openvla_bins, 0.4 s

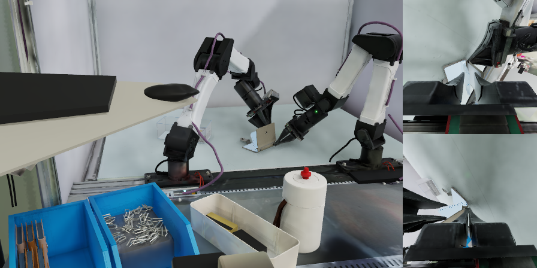R 279 31 1411, -60 54 59, 60 79 -11, 0. L 242 -23 1422, 62 78 -2, 51 -43 -74, 23. Camera 534, 0 -94 -35

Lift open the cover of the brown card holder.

141 126 110 128 128 128 0 134 125 120 133 126 133 70
